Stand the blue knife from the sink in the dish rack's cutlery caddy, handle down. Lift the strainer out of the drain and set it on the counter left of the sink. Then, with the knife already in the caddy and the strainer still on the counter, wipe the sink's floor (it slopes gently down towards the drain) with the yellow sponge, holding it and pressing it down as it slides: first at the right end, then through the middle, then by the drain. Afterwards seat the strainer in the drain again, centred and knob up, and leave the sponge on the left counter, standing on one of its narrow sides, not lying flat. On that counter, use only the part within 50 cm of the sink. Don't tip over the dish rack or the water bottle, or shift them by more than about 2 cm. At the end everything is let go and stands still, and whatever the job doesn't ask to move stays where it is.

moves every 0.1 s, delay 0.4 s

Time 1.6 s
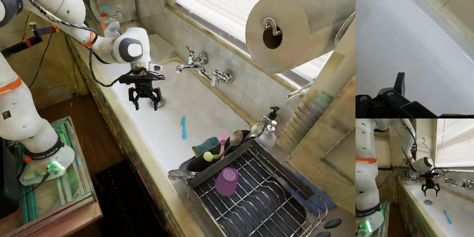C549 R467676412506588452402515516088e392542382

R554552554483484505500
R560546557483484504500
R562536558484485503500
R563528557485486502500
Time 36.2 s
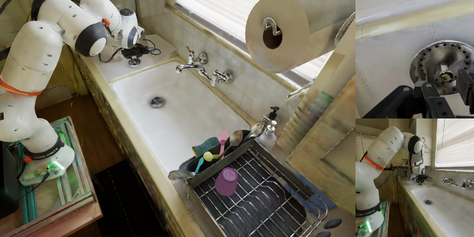C549 R434680529492595530405501470030e421568404

R546489426486522481500
R547494423487522482500
R546497422487522482500
R544497422488521483500
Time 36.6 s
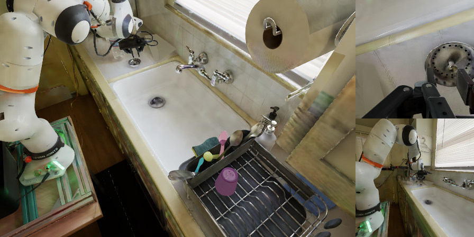C549 R441669520506597523402510484030e412558400

R542497424488521483500
R540496425489520483500
R539496426490520483500
R538496426490519483506
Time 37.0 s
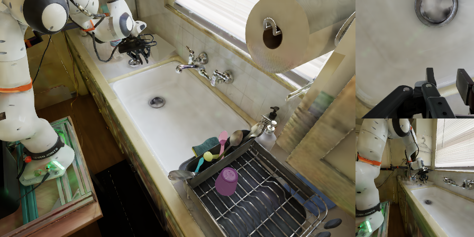C549 R457667498526596508404526502030e403550395

R537496426491519484506
R536496426491519484509
R536497427491518484500
R536497427492517483507
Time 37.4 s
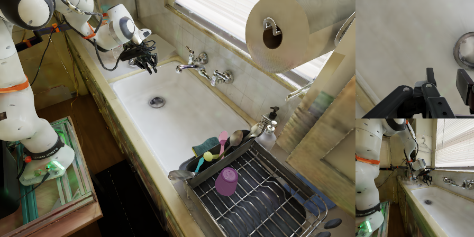C549 R471667475541591492411542517031e398546391

R536497427492517483500
R535497426492517483507
R536496426493516484500
R536495426493516484507
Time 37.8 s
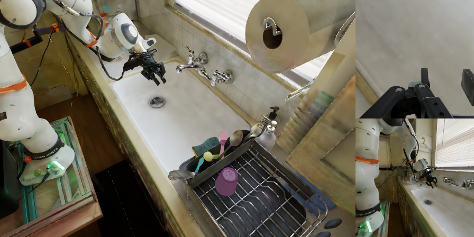C549 R483666452551583476423556529041e395544387

R536495426493515483500
R535494426493515483506
R534494426494515483500
R533495430494514483500
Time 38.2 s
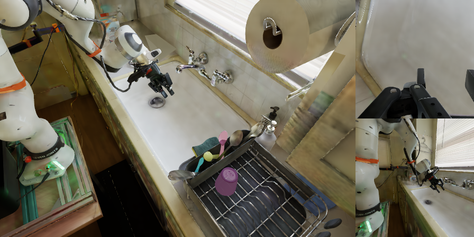C549 R493666431557574463436567536049e396543385

R532495433494513484500
R528497445494511486500
R526499455495509487500
R522501470496506490500
